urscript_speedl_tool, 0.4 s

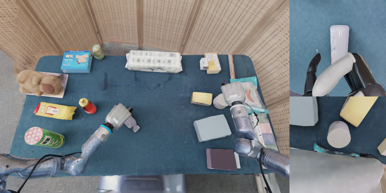R 423 719 283, 24 97 8, -33 0 95, 89, tips -33 81 128, -50 156 132, -43 84 83, -61 79 76, -73 80 61. L -113 775 196, 9 99 10, 71 -13 69, 85, tips 20 80 133, 31 154 141, 29 76 82, 46 81 73, 59 83 56. Camera 858, 0 93 36, 100 0 0

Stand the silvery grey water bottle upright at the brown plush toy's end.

speedl(in_tool([0.000, 0.000, 0.000, 0.00, 0.00, 0.00]), a=5) # right
rq_move(5) # right
set_thumb([0.000, 0.000, 0.000]) # right
set_index([0.000, 0.000, 0.000]) # right
set_middle([0.000, 0.000, 0.000]) # right
set_ring([0.000, 0.000, 0.000]) # right
set_little([0.000, 0.000, 0.000]) # right
speedl(in_tool([-0.003, 0.001, 0.025, 0.01, -0.03, 0.00]), a=5) # left
rq_move(45) # left
set_thumb([0.000, 0.000, 0.000]) # left
set_index([0.000, 0.000, 0.000]) # left
set_middle([0.000, 0.000, 0.000]) # left
set_ring([0.000, 0.000, 0.000]) # left
set_little([0.000, 0.000, 0.000]) # left
